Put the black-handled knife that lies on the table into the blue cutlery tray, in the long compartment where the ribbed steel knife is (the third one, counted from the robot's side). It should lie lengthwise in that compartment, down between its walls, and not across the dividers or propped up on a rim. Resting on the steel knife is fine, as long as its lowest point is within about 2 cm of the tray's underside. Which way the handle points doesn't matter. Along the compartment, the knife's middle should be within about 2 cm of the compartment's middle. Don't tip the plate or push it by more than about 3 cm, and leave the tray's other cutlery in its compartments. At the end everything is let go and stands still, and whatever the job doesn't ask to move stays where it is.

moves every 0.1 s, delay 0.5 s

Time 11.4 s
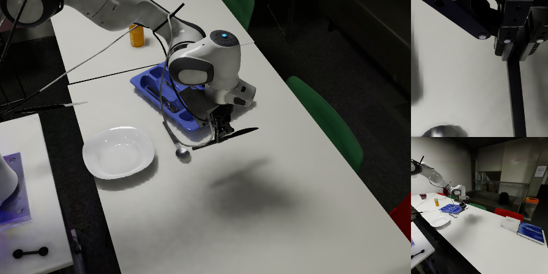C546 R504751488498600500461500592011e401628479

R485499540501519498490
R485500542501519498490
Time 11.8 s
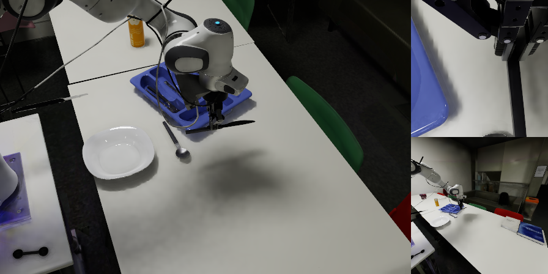C546 R500751501498600499478501597011e399627484

R488502542501519499490
R490502540501518499490
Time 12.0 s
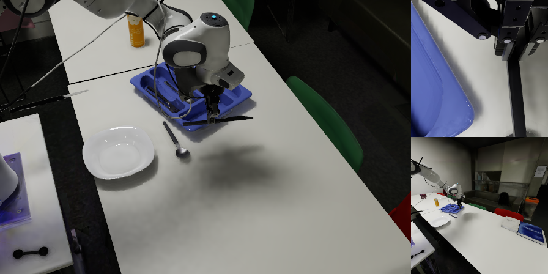C546 R498751507499600499486501599011e397627486

R491503542501519499490
R492504545501519499490
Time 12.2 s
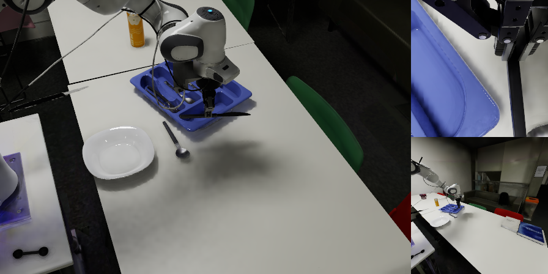C546 R496751514499600499495501600011e396627489

R494505543500518499490
R494505544500519500490
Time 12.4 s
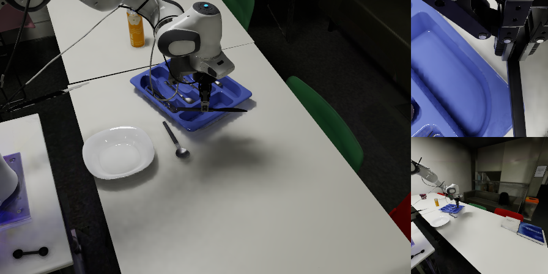C546 R493751520499600499505501600011e394627491

R493505545500519500490
R494505543500518500490
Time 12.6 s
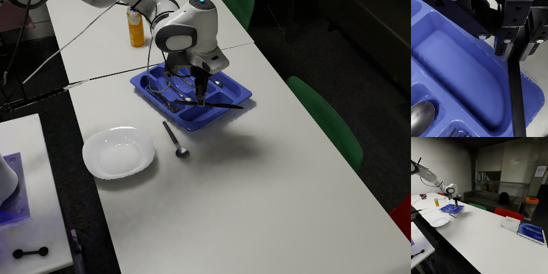C546 R491751527499600500514500599011e393628493

R494505544500518500490
R494505546500519500490
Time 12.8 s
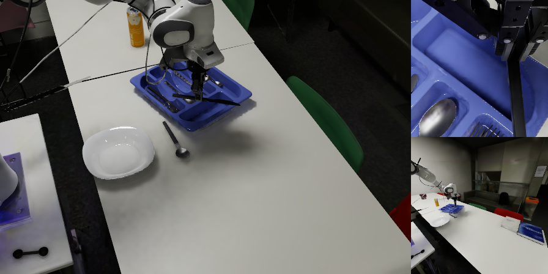C546 R489751533500600500523500597011e392629495

R494505544501518500490
R494505546501519500490
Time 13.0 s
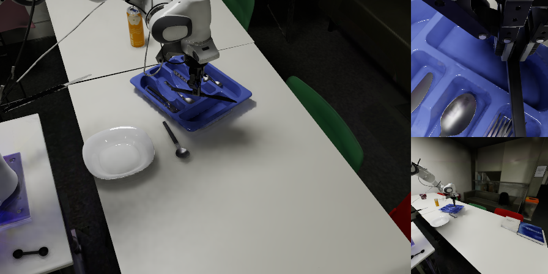C546 R487751540500600500532500595011e391630498

R494505547500519501490
R494505545500518501490
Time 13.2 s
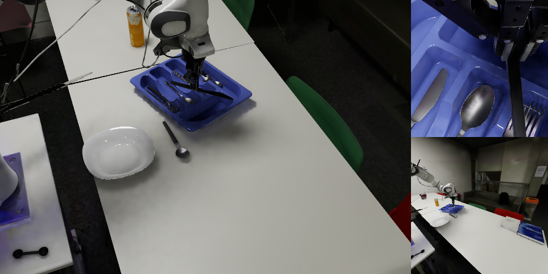C546 R486751546500600499540500592011e390631501

R495505544500517500490
R496506541500516500490
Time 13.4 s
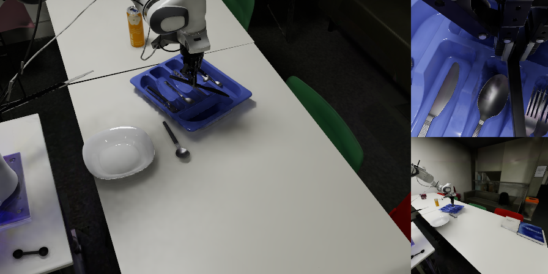C546 R484752553500600500548500588011e389633503

R496506537500514500490
R498505532500512500490
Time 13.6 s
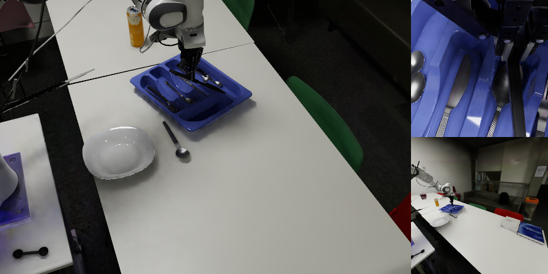C546 R482752559500600500556500583011e389635506

R500505524501509500490
R500504520501507500490
